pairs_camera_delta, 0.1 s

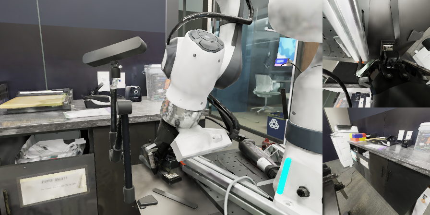R 0 158 545, -23 82 53, -84 10 -53, 36. Camera 246, 0 -98 -20

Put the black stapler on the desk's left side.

position x=-1 y=+8 z=+2 rotation rx=+0.2 ry=-0.2 rz=+0.1 grip=-36
